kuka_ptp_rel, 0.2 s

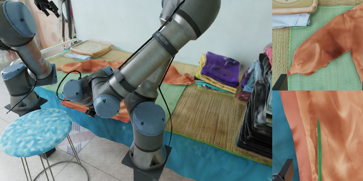R joints 42 -69 -152 -72 51 47, 117 -73 84, 67 20 -71, 73 -3 68, 88. L joints -45 -53 -111 -84 69 41, 376 446 423, 49 -1 -87, -2 -100 0, 88. Camera -453 -572 638, 75 39 -54, 46 -89 0

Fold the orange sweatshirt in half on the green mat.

R: PTP_REL {A1 5.65, A2 -0.45, A3 -2.07, A4 0.29, A5 -1.41, A6 1.09}
